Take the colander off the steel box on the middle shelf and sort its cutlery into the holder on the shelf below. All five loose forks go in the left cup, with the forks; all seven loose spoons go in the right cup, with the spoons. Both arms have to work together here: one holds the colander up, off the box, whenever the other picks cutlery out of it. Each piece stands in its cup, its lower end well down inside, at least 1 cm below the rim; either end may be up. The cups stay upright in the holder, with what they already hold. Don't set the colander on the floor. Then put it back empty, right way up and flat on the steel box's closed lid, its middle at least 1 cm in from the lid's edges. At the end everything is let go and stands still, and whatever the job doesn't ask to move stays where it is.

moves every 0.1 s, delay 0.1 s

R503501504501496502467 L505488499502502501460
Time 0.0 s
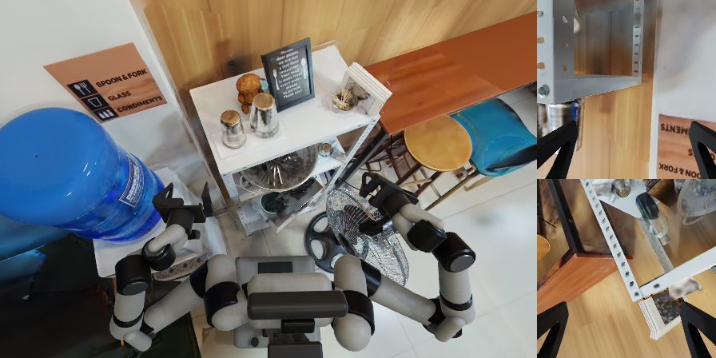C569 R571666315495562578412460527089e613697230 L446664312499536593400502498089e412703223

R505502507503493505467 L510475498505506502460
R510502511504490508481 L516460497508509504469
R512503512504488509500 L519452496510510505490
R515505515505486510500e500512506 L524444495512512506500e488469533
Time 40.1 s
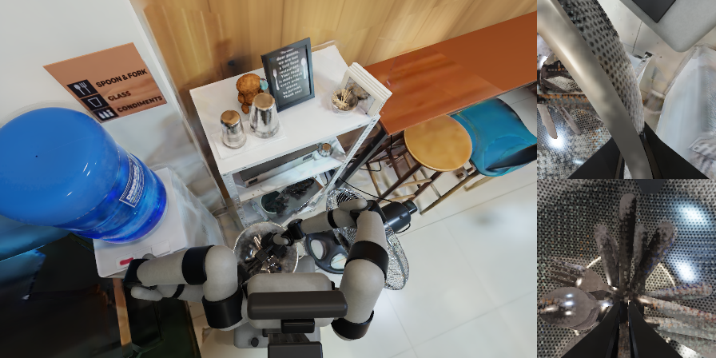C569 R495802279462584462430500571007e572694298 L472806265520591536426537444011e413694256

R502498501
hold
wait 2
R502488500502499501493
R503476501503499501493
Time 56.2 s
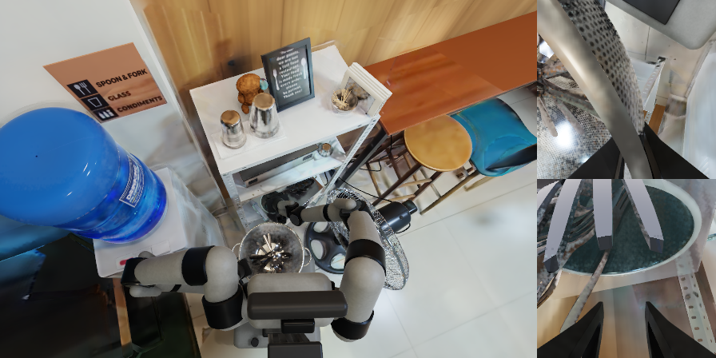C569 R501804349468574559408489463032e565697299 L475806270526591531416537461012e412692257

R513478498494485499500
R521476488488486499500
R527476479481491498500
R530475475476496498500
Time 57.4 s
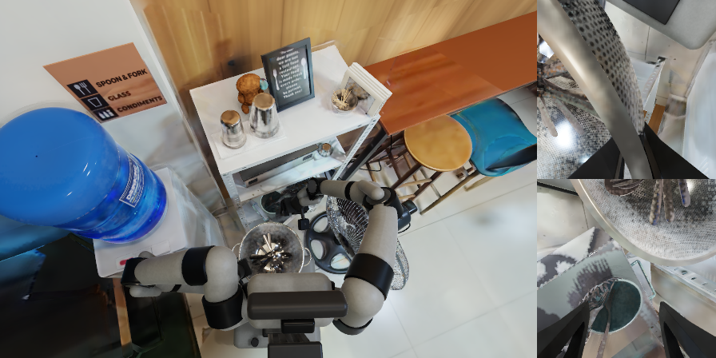C569 R518783321464591481410461482055e574671299 L475806270526591531416537461012e412692257

R499484485480516496500 L497500497500496500490
R496485487481517496500 L497499496500496500490
R492485486481517496500 L497499496500495500490
R491486489482518495500 L498499497500495499490
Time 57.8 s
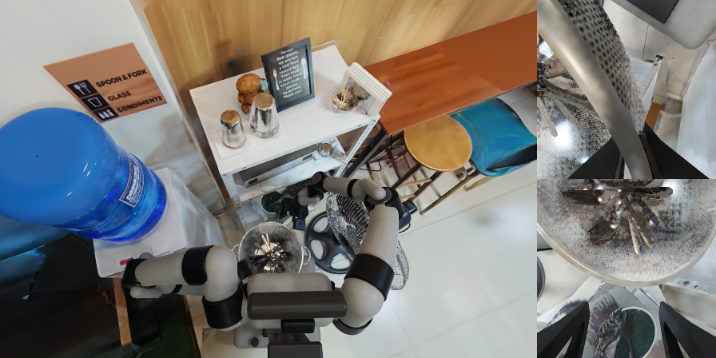C569 R516778313463585463407466515055e575671299 L475806269525591533418537458012e412693256

R488486489484519495500 L497499496500495499490
R487488488485520494500 L497498496500495499490
R484490485485521494500 L497498497500495499490
R483491486486521494500 L498498497500495499490
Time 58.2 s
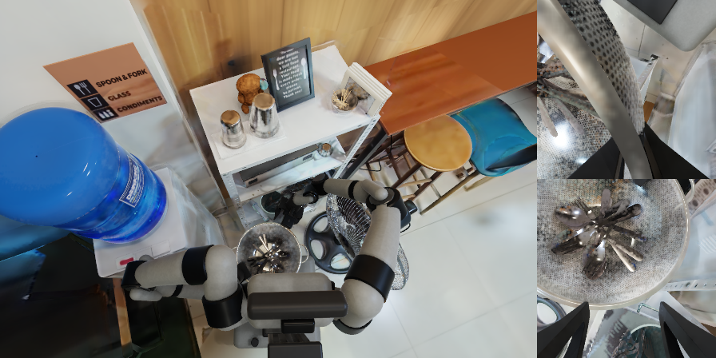C569 R510773309457579456414480547055e576669299 L474806267523592533420537452012e412694255

R482494484488522493500 L497499498500495500490
R481496483489523492500 L498499499500495499490
R480501478492523492500 L498499499500495499490
R481505477495524492500 L498498500501496499490
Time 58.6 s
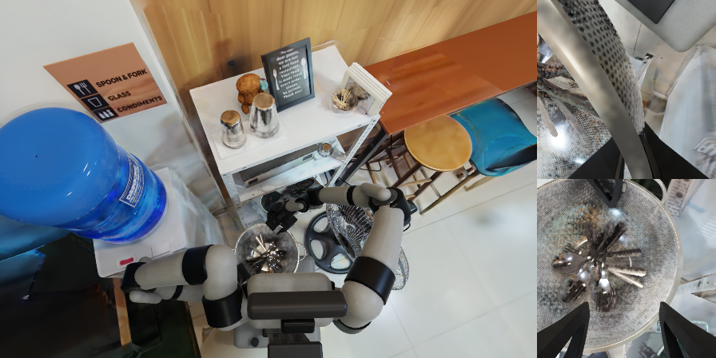C569 R501772302452577458433499574055e577667298 L472806265520592534423537447012e412694254

R486513469498522492500e503508499 L499498500
R488519466501521492500e502517501 L499498501501498500490
R494523461502517493500
R501525461503513493500
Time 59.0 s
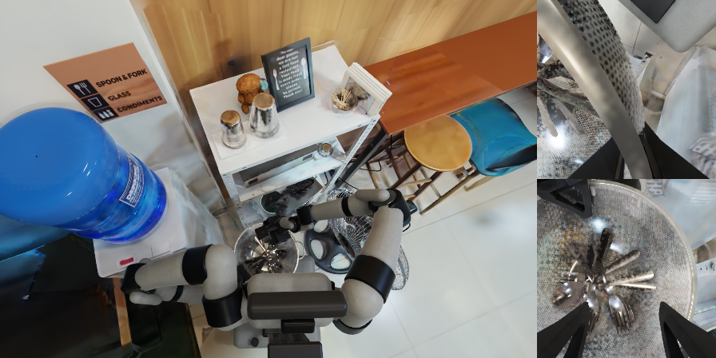C569 R497778292451584476461503592055e577670298 L472806265519592535425537445012e411695253

R500520469504508495500
R501516473503505497500
R501508484501503499500e505517497
R499501490e506509497
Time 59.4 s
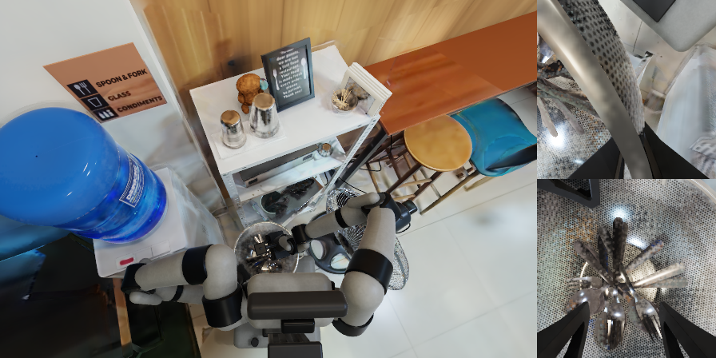C569 R498786282455588487471499596055e576679298 L472806265519591536425537445012e411695253

R500499496
R500498501
R500498501
R500498501
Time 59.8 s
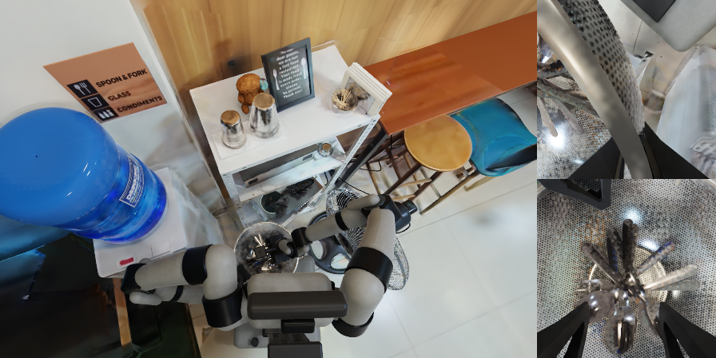C569 R498787280455588487472500596055e577681298 L472806265519591536425537445012e411695253

hold
hold
hold
hold
R499512500500500500461
